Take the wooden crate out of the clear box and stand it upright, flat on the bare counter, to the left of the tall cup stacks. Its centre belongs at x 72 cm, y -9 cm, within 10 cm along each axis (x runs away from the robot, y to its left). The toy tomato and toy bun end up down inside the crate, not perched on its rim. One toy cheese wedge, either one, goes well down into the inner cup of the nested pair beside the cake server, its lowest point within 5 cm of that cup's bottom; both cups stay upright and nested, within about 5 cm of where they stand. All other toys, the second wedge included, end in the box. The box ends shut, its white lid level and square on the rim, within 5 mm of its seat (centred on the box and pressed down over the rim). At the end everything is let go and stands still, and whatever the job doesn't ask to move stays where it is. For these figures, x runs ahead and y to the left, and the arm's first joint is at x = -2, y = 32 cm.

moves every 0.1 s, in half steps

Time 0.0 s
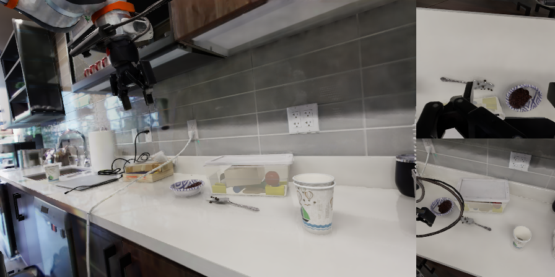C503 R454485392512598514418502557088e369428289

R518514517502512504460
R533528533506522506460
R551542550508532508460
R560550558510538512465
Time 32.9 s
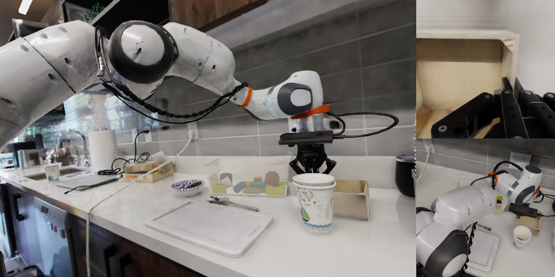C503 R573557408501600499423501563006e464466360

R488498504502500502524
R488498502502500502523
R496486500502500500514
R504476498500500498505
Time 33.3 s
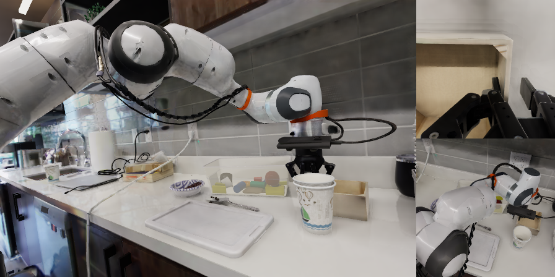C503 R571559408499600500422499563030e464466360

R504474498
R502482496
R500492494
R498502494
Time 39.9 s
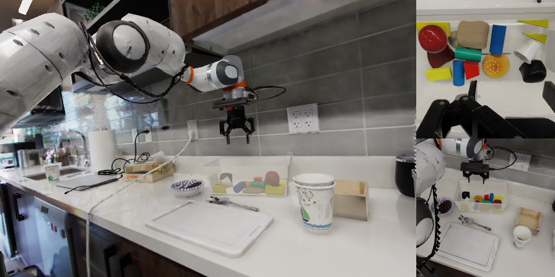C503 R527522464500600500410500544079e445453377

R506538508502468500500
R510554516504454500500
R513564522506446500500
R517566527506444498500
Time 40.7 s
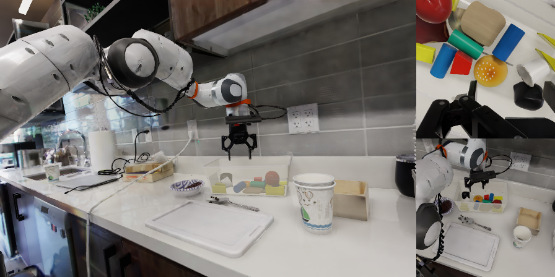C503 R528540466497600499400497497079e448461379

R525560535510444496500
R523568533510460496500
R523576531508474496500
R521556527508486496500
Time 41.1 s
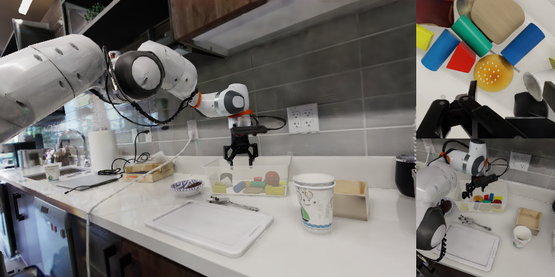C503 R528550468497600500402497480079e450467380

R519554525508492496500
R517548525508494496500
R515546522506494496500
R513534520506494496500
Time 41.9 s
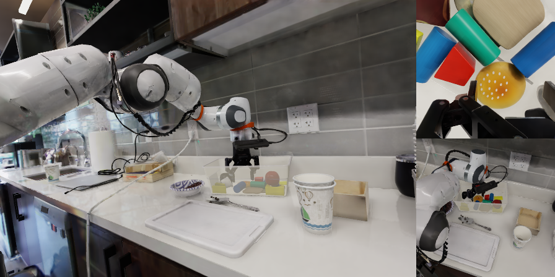C503 R529563469497600500402497478079e452473382

R513522518506496498500
R513520518506496496500
R513520518506496496500
R513518518506496496500
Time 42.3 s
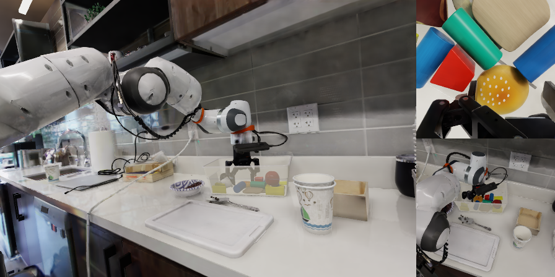C503 R529565469497600500402497479079e452474382

R511512518506496496500
R511512518506496498500
R512510516506496498500
R512510516506496498500
R510510516506496498500
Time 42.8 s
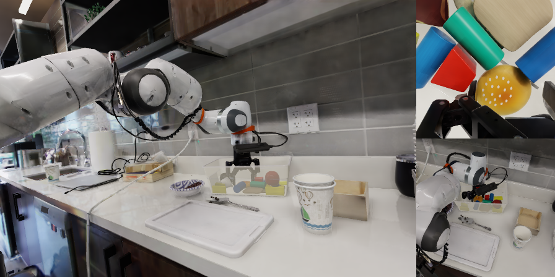C503 R529566470497600500402497478079e452475382

R510508516506496498500
R510504514506496498500
R508500512
R506496506
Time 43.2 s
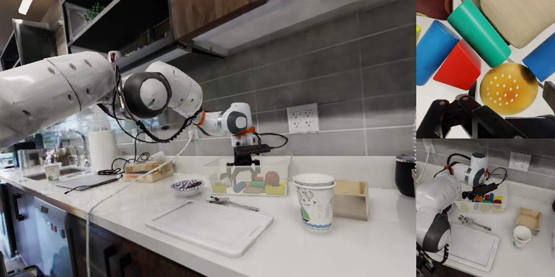C503 R530567471498600502403498477079e452477382

R502496504
hold
hold
hold
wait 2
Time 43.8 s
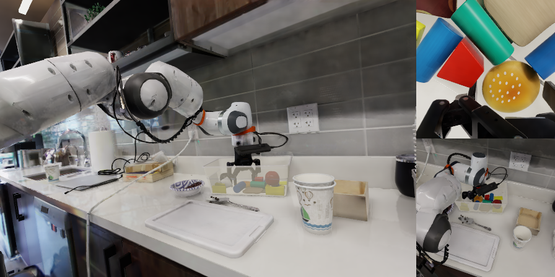C503 R531567472498600503403499476079e453477382

R498500500500500500460
R498500500500500500460
R498500498500500500460
R498500498500500500460
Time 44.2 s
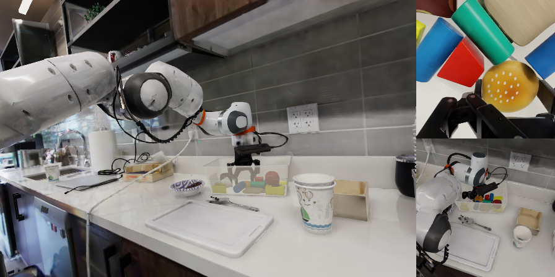C503 R531567472498600503403499476068e453477382

R498500498500500500460
R498500498500500500460
hold
R498500496
R496500496
R496500496
R498474496
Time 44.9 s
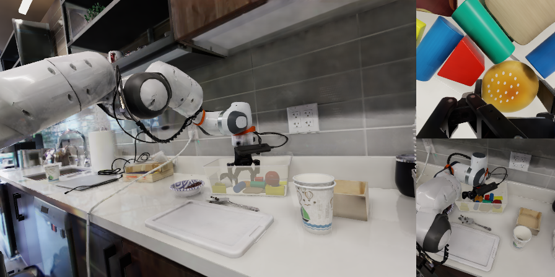C503 R531567472498600504403499476068e453477382

R498446494
R498418492
R496398486498502502490
R493392478496510502490
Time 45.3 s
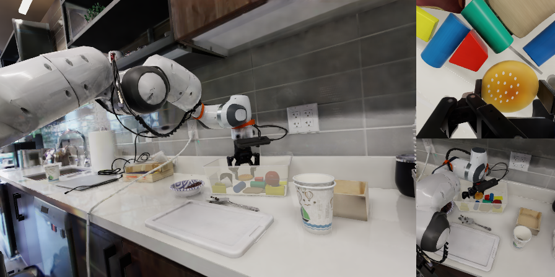C503 R532558473500600505403501477068e452473381

R493392470496516504490
R491398464496522504490
R491402460496526504490
R495406452496530504490
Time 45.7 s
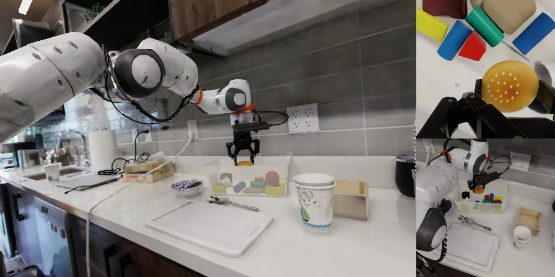C503 R532543471500600507401501484068e451464379

R500408446494532504490
R510422432494534504490
R520434423496534502490
R529458415496532502490
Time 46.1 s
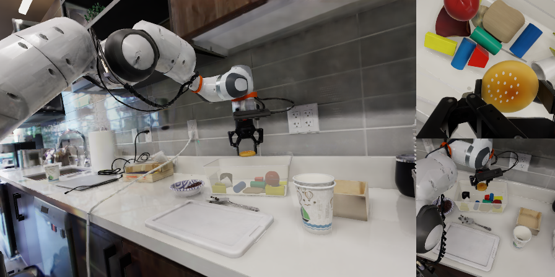C503 R535533465501600507400501496068e450458375

R535474411496532502490
R539486411498530502490
R543490417500530502490
R542492419500530500490
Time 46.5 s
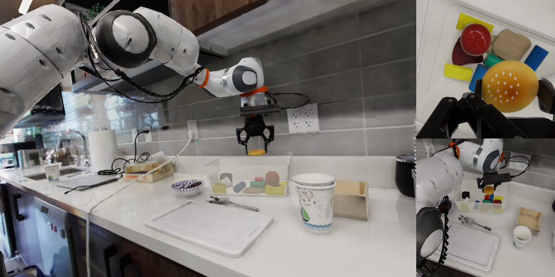C503 R543531450500600506401500510068e451452369

R544490421500530500490
R542490423500528498490
R542488425500528498490
R542488425500528500490
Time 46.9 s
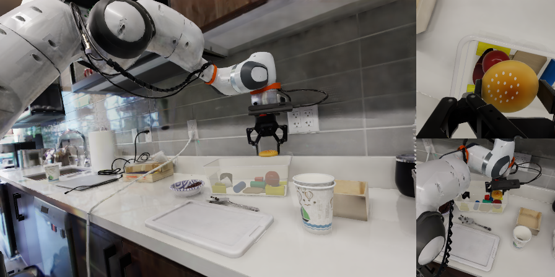C503 R551531438501600507402500522068e452450364

R544488425500528500490
R546488425500528500490
R546488427500530498490
R546488427500530498490
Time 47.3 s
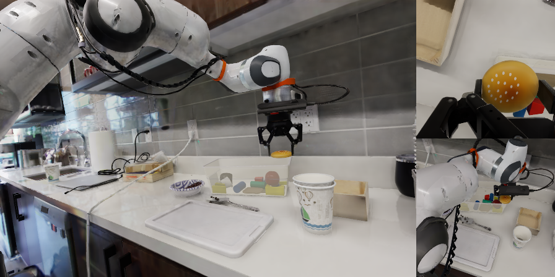C503 R558531426502600507406500534068e454449361

R546488429500528498490
R546488429502528500490
R548488429502528500490
R550488429502528498490
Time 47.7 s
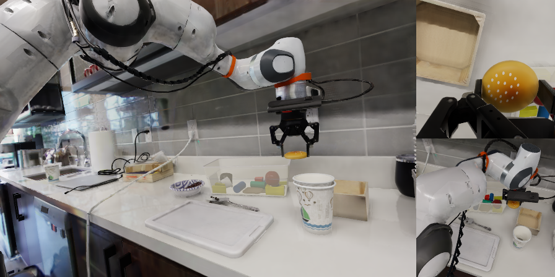C503 R564531416503600508410499543068e456449357

R552488432500528498490
R552492434500528498490
R554496436500530498490
R558510444500528498490
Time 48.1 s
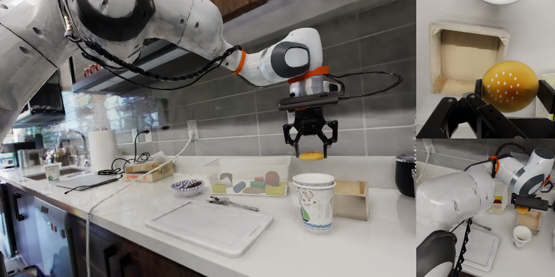C503 R572531402504600508417499555068e458449353

R560526448500528498490
R549524471500520498490
R544536485500514498490
R540538497500508498490
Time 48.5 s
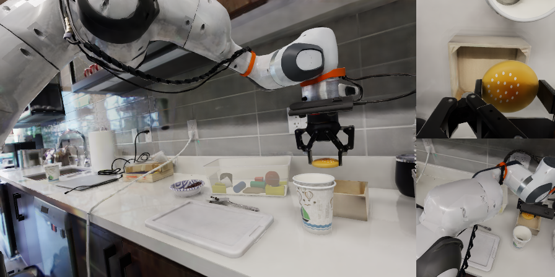C503 R576536395505600508421499561068e460452351

R538540499500506498490
R534528503
R532524503
R530520507
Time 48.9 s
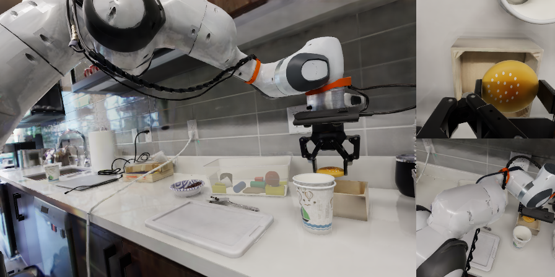C503 R578542394505600508422499562068e462455351

R528518507
R526516509
R526516509
R524514507
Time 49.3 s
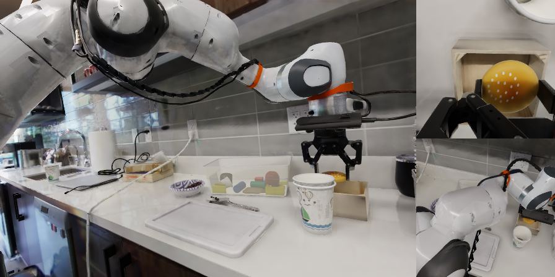C503 R579545393505600508422499563068e464457352

R524514507
R524512507
R524506509
R522500509
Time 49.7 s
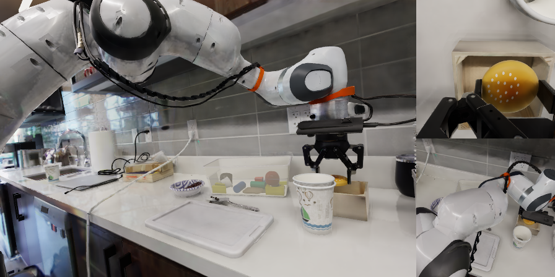C503 R580548393505600508422499563068e464458352

R522496509
R520496509
R520496509
R518494509
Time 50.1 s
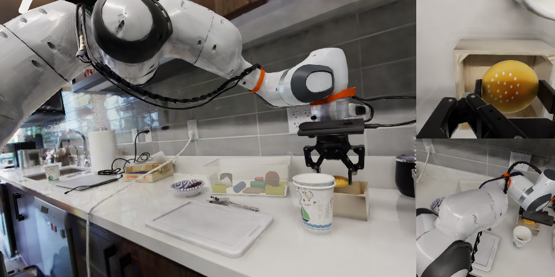C503 R581549394505600508422499563068e465460352

R514492508
R510488506
R504486502
R500488500
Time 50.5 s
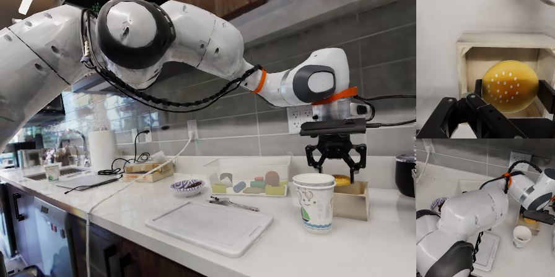C503 R583548395506599508422500563068e466462352

R496494498
R496498498
R496502498
R496502498
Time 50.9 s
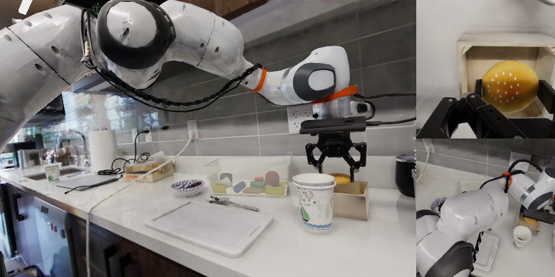C503 R583547394506600508423499563068e466462352

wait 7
R496520498
R498540498
R500552498
R504554500
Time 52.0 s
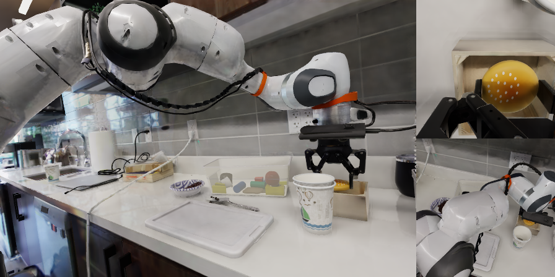C503 R581552394504600507423498563068e466463352

R508550502
R510532504
R510524506
R510518506502500494490
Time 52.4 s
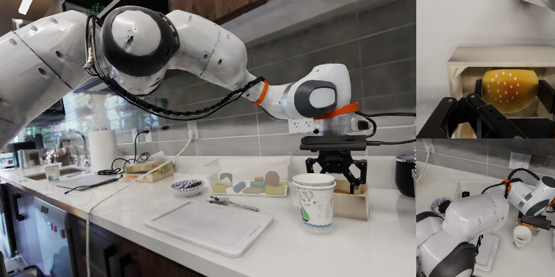C503 R581558393504600507423499564068e467465353

R510518506
R508520506
R508520506
R508520506
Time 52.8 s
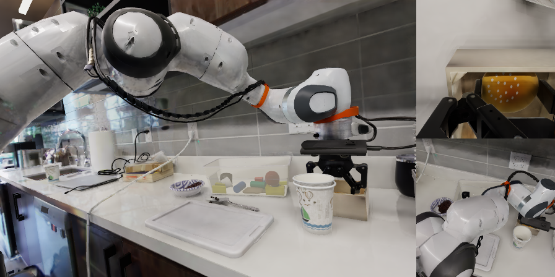C503 R581561393504600507423499564068e467466353

R508516508
R508510508
R510506508
R510502508
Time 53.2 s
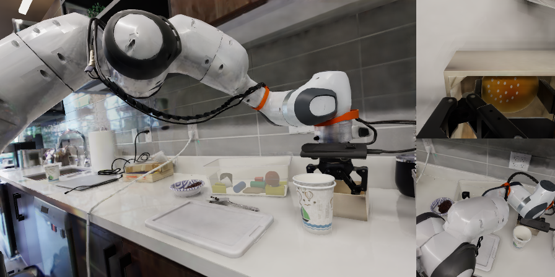C503 R581562393504600506423499564068e467466353

R510502508
R506502508
R502502508
R500502506
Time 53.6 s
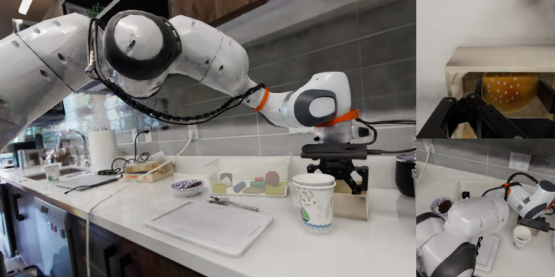C503 R582562394506600507423500564068e467466353

hold
hold
hold
hold
R500500500500500500514
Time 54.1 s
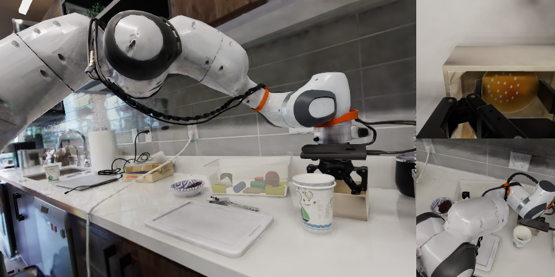C503 R582562394506600508423500564068e467466353

R500500500500500500509
R500500500500500500509
hold
hold
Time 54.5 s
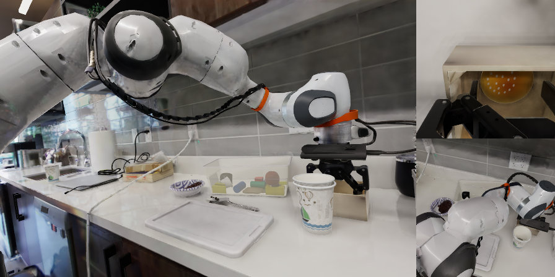C503 R582562394506600508423500564077e467466353

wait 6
R498472498
R496446496
R494418494
R490400494
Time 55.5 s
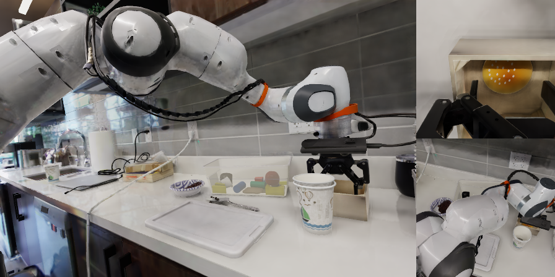C503 R584557395508599509423501564077e467464353

R480394497496500504500
R476396501494500504500
R474402507490500502500
R476406511488502500500
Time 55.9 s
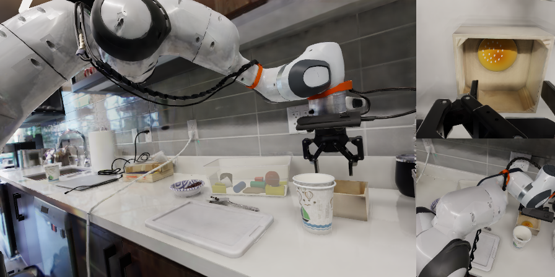C503 R582542397509599509422501563077e464458353

R469416517484504498500
R465422523484504498500
R457438535484506498500
R449452540484506498500
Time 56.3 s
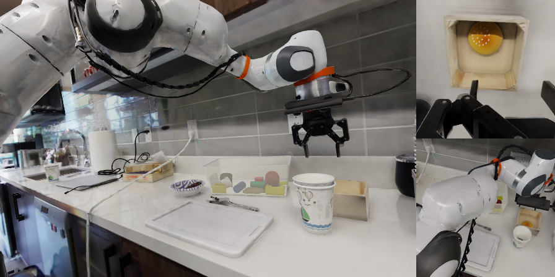C503 R579531405512599506422505562077e460453356

R441470544482506497500
R437484544482506497500
R437494544484508498500
R439498542486508496500
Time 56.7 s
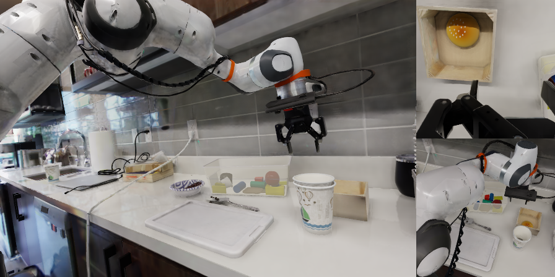C503 R570530416513599501421509561077e455450360

R443500542486508494500
R445500542486506492500
R447498544486506492500
R447498546488506492500
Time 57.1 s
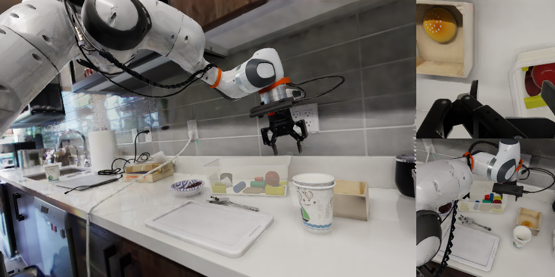C503 R563531425515599498422513561077e451448364

R449498546488508492500
R451498547488508492500
R467496525490508492500
R471494521490506492500
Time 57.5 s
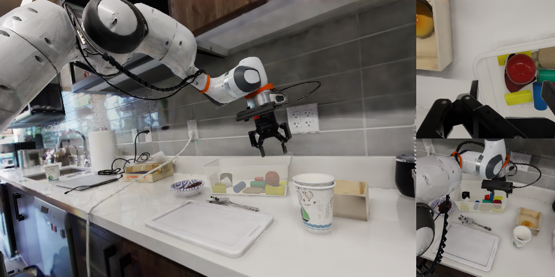C503 R554533436517598494422517560077e447448369

R478494515490506492500
R478494515490506492500
R484492510492506494500
R486494508492506494500
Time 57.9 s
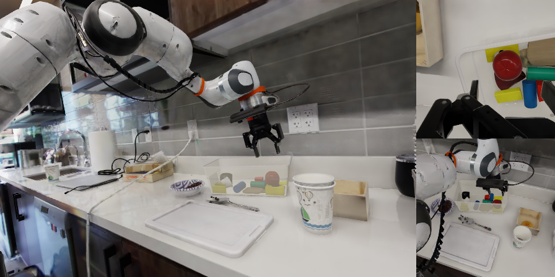C503 R550533441518598493422519560077e445448371

R490494504492508494500
R492494500492508494500
R494496500492508494500
R494496500492506494500
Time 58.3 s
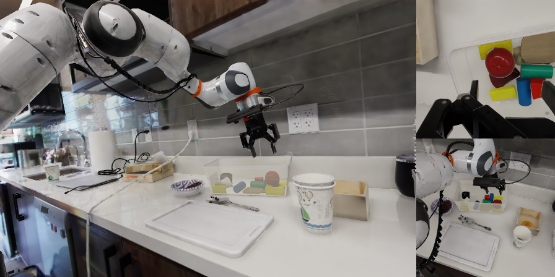C503 R548533444519598492423520560077e444448372

R494496500492506494500
R494498500492506494500
R496498498492506494500
R500496492492506494500
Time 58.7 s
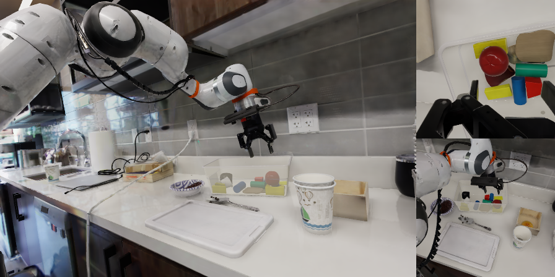C503 R546533446520598492422521560077e443448373

R504496488492508496500
R508496486494508496500
R508496484494508496500
R508496486494506496500
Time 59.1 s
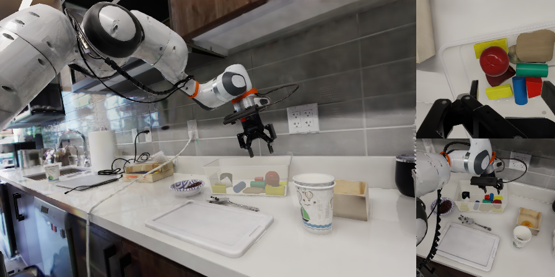C503 R546533446521597491423522560077e443448373

R504496488494506496500
R500498492496504498500
R498500496
hold
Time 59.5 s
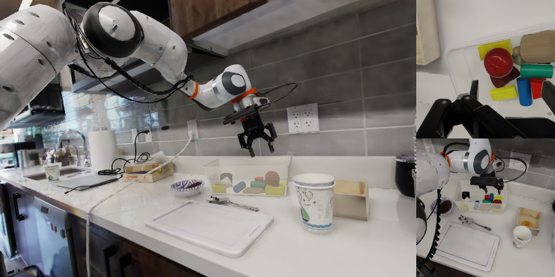C503 R547533445522597489425524562077e443448374

hold
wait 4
R506522498
R510544494
R516564492
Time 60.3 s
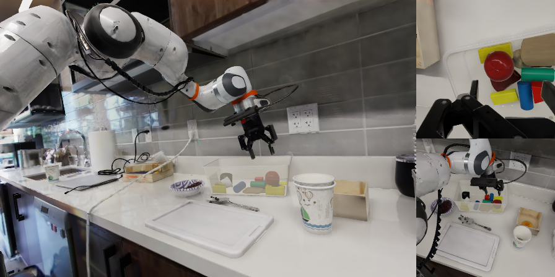C503 R547535444521597487425525562077e443449374

R520576493500498498500
R520558499
R520554499
R520544501
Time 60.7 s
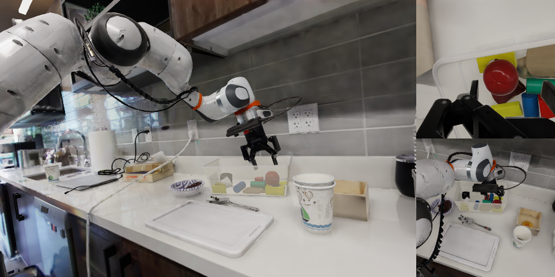C503 R548545442521597485425525561077e445452376

R520540501504500496500
R518530501504500496500
R516528502504500496500
R516524502504498496500
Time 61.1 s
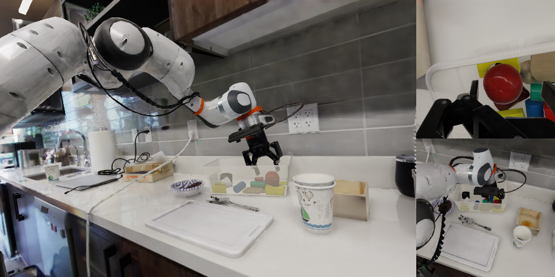C503 R549550442521597485425526561077e446455376

R516522504506498496500
R516522502506498496500
R514522502506500496500
R514522502
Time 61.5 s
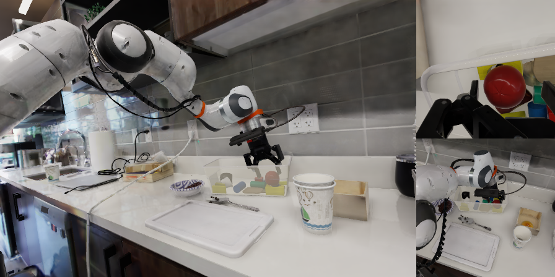C503 R550553441522597485425526561077e447456377

R512522502
R512516502
R510510502
R510506504
